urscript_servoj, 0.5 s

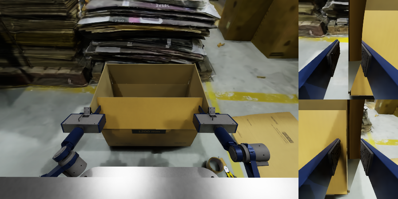R joints -108 90 87 -127 -6 44 5, 560 -277 347, 91 -1 -42, -1 -100 1, 30. L joints -76 -78 137 -119 54 57 -58, 561 274 344, 91 -1 -41, -1 -100 1, 30. Torso joints 11. Base. Camera 117 1 924, 66 0 -75, 0 -100 0
servoj([-1.8899, 1.5623, 1.5154, -2.2133, -0.0998, 0.7615, 0.0876]) # right
rq_move(167) # right
servoj([-1.3306, -1.3671, 2.3869, -2.0692, 0.9411, 1.0034, -1.0192]) # left
rq_move(167) # left
set_torso([0.011])
set_base([0.000, 0.000, 0.0000])

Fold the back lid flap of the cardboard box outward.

servoj([-1.9796, 1.5595, 1.5086, -2.3020, -0.1062, 0.7601, 0.0921]) # right
rq_move(166) # right
servoj([-1.4643, -1.4040, 2.4725, -2.2724, 0.7129, 1.4112, -0.7834]) # left
rq_move(166) # left
set_base([0.000, 0.000, 0.0042])
